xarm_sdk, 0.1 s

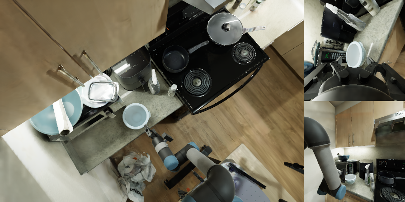R 641 71 169, 83 -13 -55, -56 -22 -80, 85. Camera 592 99 1371, 14 -13 -98, -65 -76 0
arm.set_servo_cartesian([641.4, 71.2, 169.0, -124.5, -14.8, -89.1])
arm.set_gripper_position(848)

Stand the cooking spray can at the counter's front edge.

arm.set_servo_cartesian([650.5, 48.2, 167.1, -126.1, -20.2, -86.5])
arm.set_gripper_position(847)
